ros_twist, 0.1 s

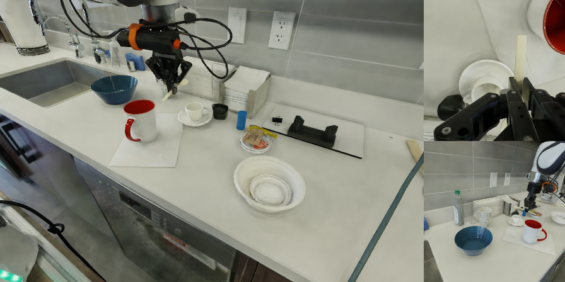R 507 -35 144, 8 3 -100, -21 98 1, 11. Camera 70 -431 411, 67 40 -62, 51 -86 1

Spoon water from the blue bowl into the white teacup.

twist: {linear: {x: 0.000, y: -0.048, z: -0.023}, angular: {x: 0.00, y: 0.00, z: 0.00}}
gripper: {position: 0.000}
